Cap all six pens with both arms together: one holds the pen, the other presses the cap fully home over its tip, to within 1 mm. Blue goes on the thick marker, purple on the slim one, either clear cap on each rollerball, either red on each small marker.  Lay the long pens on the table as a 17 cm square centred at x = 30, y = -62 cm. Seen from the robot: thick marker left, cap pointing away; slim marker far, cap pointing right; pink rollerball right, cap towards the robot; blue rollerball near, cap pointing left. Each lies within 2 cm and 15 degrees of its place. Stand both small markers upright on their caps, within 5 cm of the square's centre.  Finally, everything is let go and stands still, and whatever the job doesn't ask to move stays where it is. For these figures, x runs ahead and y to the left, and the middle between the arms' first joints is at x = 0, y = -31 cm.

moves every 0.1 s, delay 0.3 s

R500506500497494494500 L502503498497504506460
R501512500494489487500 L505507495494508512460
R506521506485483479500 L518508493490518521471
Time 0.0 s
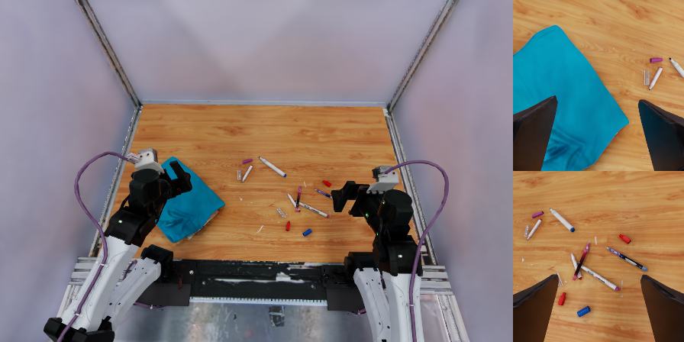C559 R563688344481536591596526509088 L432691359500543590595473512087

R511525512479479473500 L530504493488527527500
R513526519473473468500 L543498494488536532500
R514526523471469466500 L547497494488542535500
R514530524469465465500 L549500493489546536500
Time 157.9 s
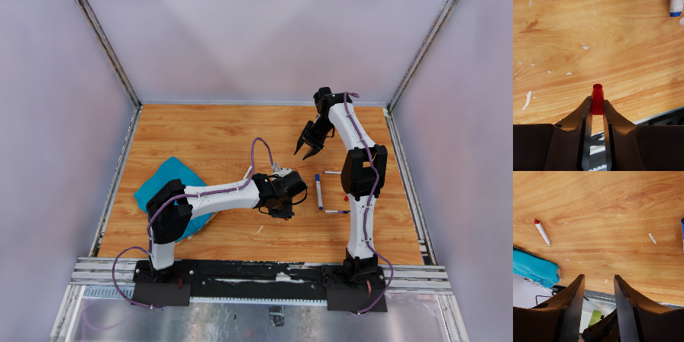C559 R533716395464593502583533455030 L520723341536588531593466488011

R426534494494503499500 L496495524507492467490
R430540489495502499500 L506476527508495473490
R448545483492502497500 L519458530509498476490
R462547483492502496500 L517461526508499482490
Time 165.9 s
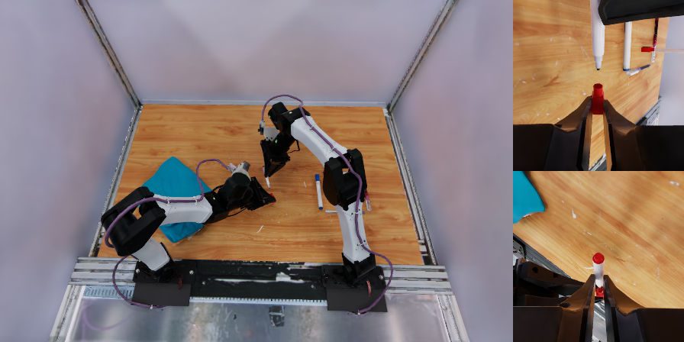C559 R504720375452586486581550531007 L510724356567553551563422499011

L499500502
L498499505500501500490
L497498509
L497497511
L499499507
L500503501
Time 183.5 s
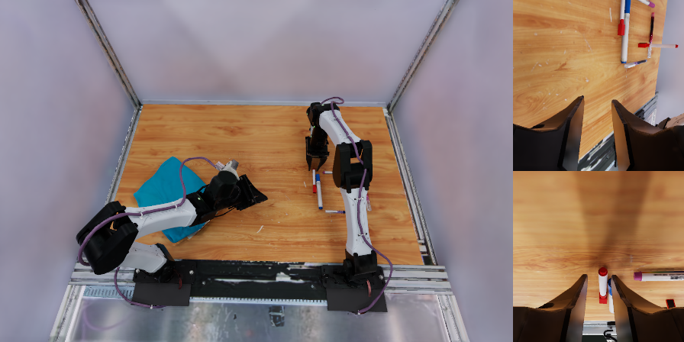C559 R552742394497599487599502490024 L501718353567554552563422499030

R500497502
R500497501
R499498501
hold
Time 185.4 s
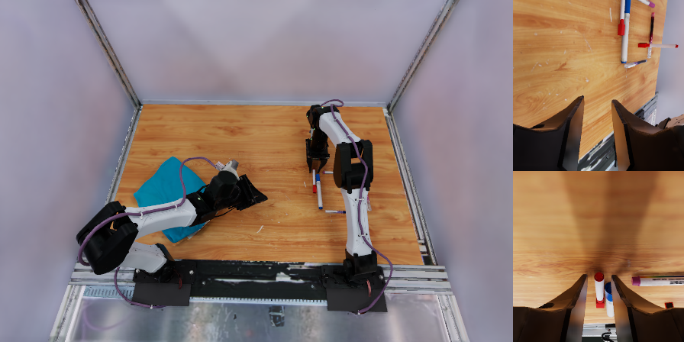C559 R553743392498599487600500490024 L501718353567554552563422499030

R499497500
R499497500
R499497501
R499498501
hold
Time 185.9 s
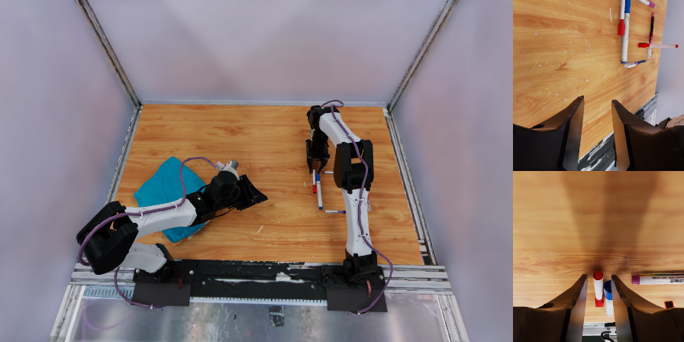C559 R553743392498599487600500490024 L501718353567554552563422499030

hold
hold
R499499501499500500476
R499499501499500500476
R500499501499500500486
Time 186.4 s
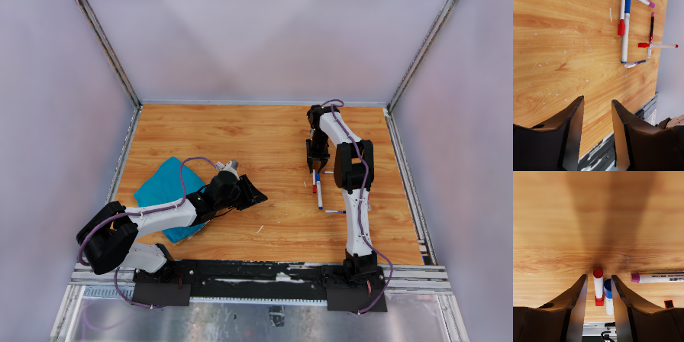C559 R553743392498599487600500490024 L501718353567554552563422499030

R500501500499500500492
R500502498498500500492
R500503498498500500492
R500503498
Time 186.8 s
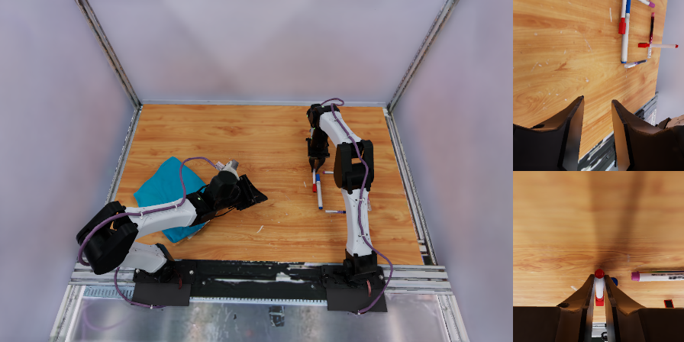C559 R552742393498599488600501491008 L501718353567554552563422499030

R500504499
R501504497
R501504496497500500492
R501499493496500499492
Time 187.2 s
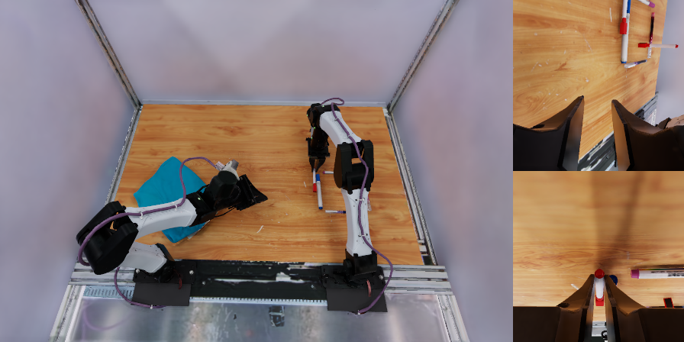C559 R552741392498599488600501491008 L501718353567554552563422499030

R502494490495500499492
R502483493496500499492
R502474497498500499492
R504468508505500497492
R506469515509500495492
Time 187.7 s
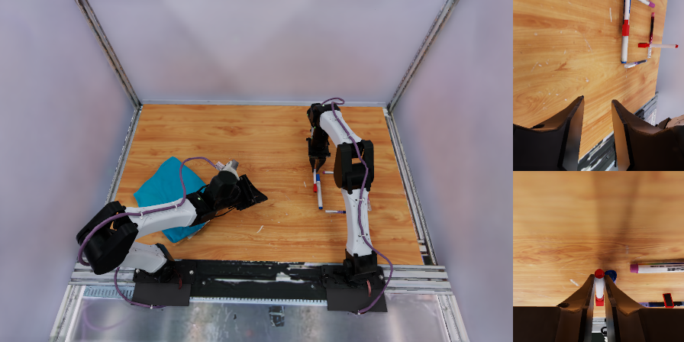C559 R553740391499599486600500491008 L501718353567554552563422499030

R512466513518500488492
R516458512526499482492
R519442504538500476492
R520425503550501474492
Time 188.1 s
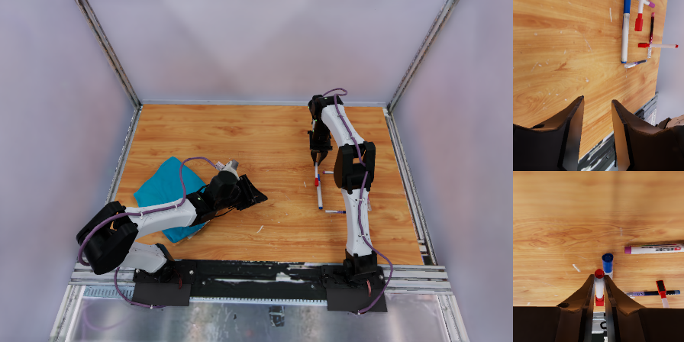C559 R553732394500599490600499491008 L501718353567554552563422499030

R521421503560506475492
R523423507566510476492
R524438508568516481492
R524449508569521485492
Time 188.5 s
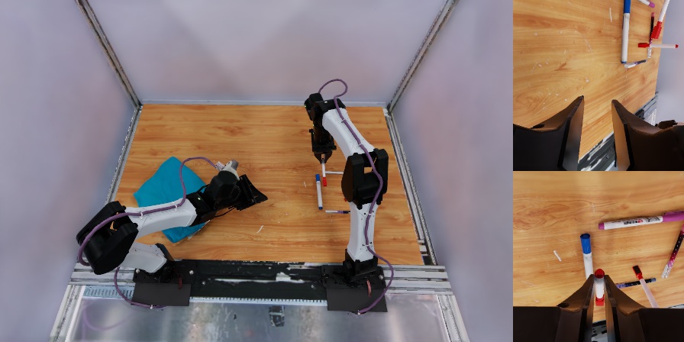C559 R557716389521596517598479494008 L501718353567554552563422499030

R524463503568525491492
R524468499569527497492
R523481494563527502492
R522491489558527506492
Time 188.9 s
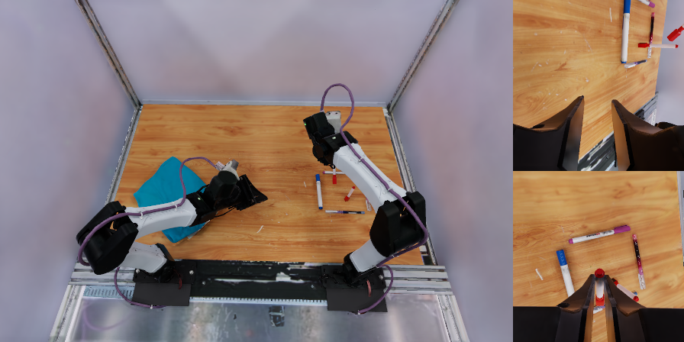C559 R563702382541567562591468474008 L501718353567554552563422499030

R518499491548523508492
R515503492539519509492
R510504498530514510492
R506508501522510509492
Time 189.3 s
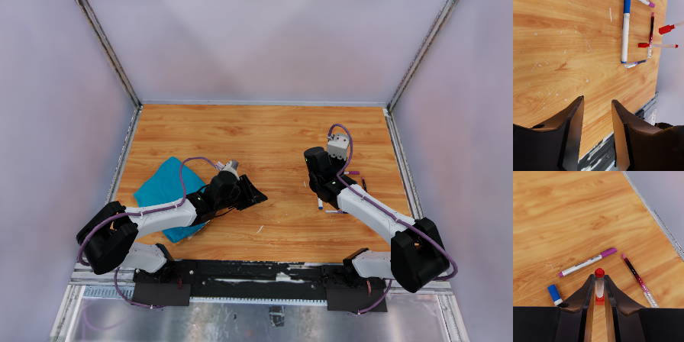C559 R568704377556530577583480448008 L501718353567554552563422499030

R504518501514507505492
R504526499509505503492
R505524497506504502492
R505517497505503502492
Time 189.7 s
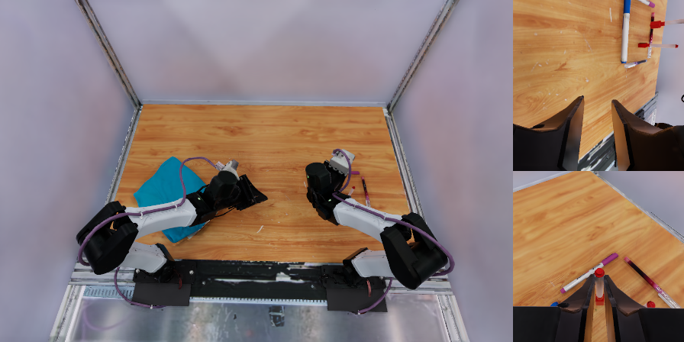C559 R571709375563516576577496437008 L501718353567554552563422499030

R504507498506503503492
R504504498506503503492
R505505497505503502492
R505506496504503501492
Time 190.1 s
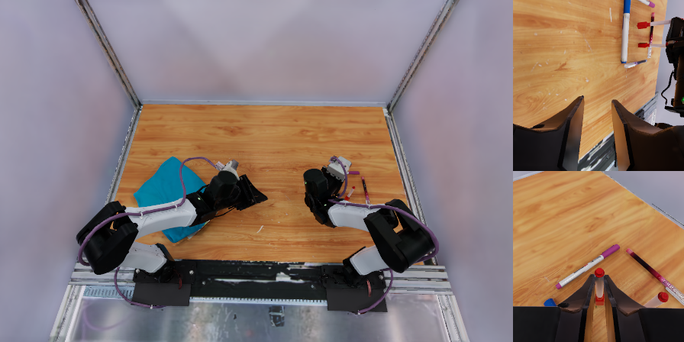C559 R571717375564515575577496436008 L501718353567554552563422499030

R506506495503503501492
R506504495503503501492
R506502495503503501492
R506502495503503501492
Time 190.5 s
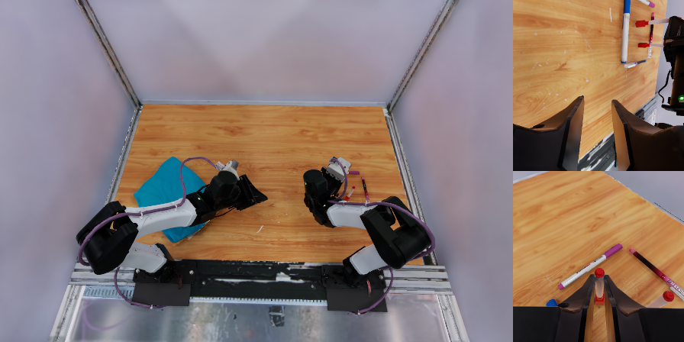C559 R571718376564514576577498436008 L501718353567554552563422499030

R506502495503503501492
R506502495503503501492
R505502496503502501492
R503500498503502501492
hold
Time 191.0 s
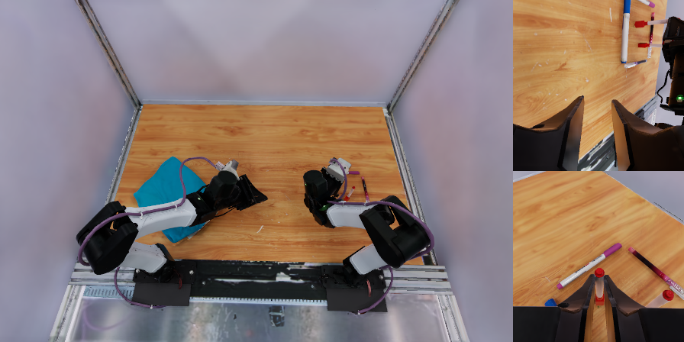C559 R571718375564514575576498435008 L501718353567554552563422499030

hold
hold
hold
hold
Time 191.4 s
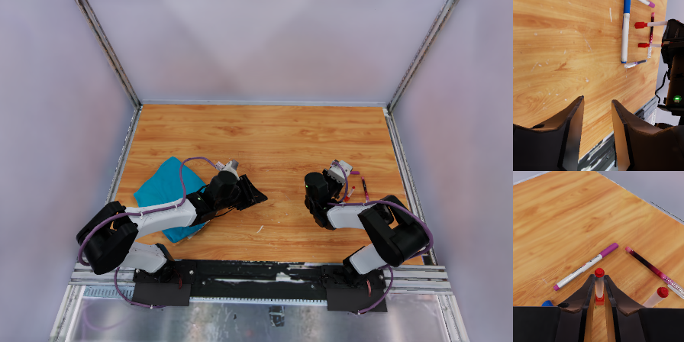C559 R572718375566513574575500434008 L501718353567554552563422499030

hold
R500502500
R500504500
R500503500
R499502500
hold
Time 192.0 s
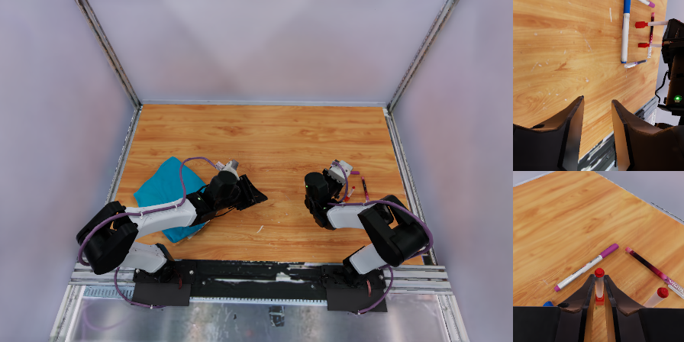C559 R572718375566512574575501434008 L501718353567554552563422499030

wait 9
R500500500499499500522
R500498500499499500522
R500498500499499500519
R499497501
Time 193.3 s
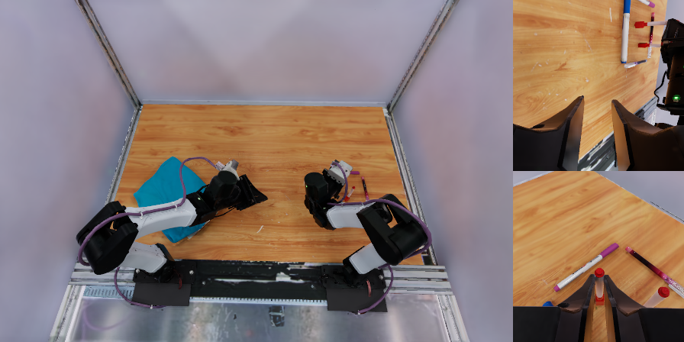C559 R572719375566512574575501433009 L501718353567554552563422499030

R500497501
R500498500500500500500
R500497498499500499500
R500496496498500499500
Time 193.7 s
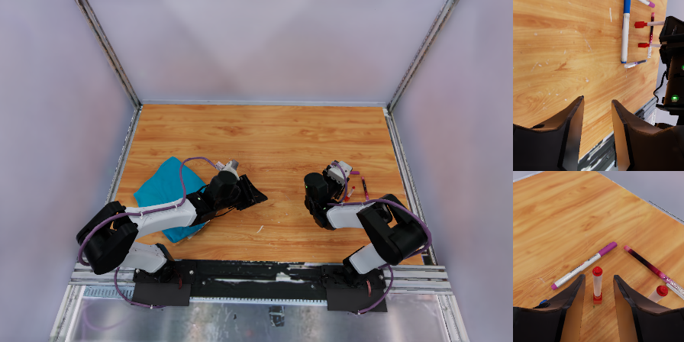C559 R572719374566513574575499434029 L501718353567554552563422499030

R501490493497501498500
R500483491498501498500
R496472491
R492463492501502500500
